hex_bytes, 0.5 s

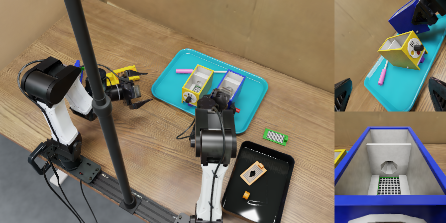R 193 971 706, 47 30 83, 87 3 -50, 70. L -80 926 736, 93 14 34, 18 62 -76, 89. Camera 1067, -1 83 56, 100 1 0

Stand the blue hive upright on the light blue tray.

75280B8427F87FC806AE3800800800800800800000
